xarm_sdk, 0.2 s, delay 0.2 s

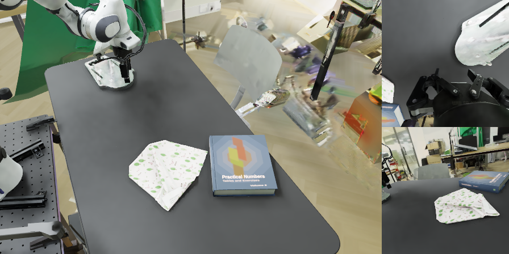R 515 339 89, 3 -4 -100, 28 96 -3, 88. Camera 384 -771 909, 24 65 -72, 94 -35 0
arm.set_servo_cartesian([514.7, 339.3, 88.9, -178.6, 2.3, 163.8])
arm.set_gripper_position(850)

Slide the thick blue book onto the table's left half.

arm.set_servo_cartesian([524.1, 277.3, 92.3, -179.6, 3.1, 155.4])
arm.set_gripper_position(847)
